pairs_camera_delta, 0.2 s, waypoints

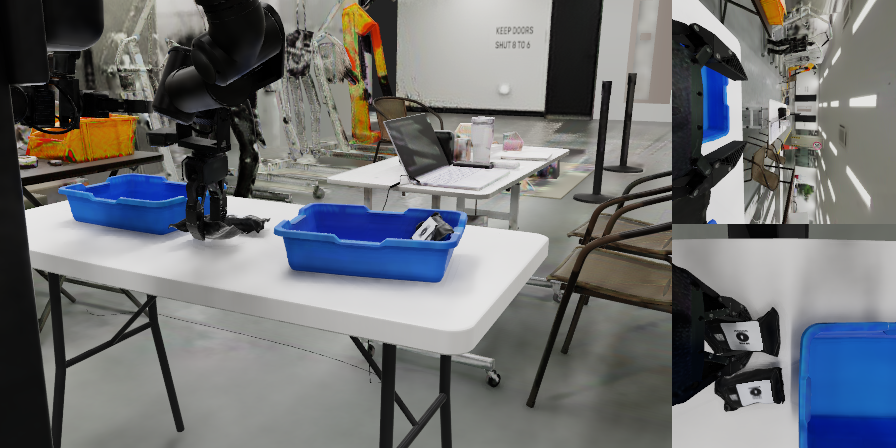R -258 14 1363, -3 92 38, 46 -32 83, 49. L -418 -250 1442, 51 -11 85, 86 12 -50, 103. Camera 382, 0 -97 -25

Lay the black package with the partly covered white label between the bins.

R: position x=+1 y=+4 z=+3 rotation rx=+0.2 ry=-0.1 rz=+0.0 grip=-19
